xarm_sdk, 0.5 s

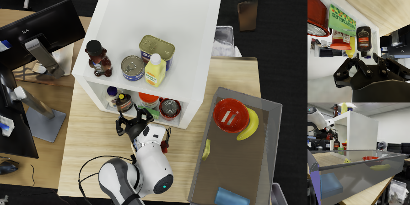R 614 78 193, 79 39 -47, -44 90 1, 57. Camera 355 -24 1085, 31 0 -95, 2 -100 0
arm.set_servo_cartesian([613.8, 78.4, 193.2, 179.1, 62.1, -154.8])
arm.set_gripper_position(552)

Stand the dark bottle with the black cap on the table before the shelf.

arm.set_servo_cartesian([652.1, 98.1, 186.5, 180.4, 61.9, -153.9])
arm.set_gripper_position(547)
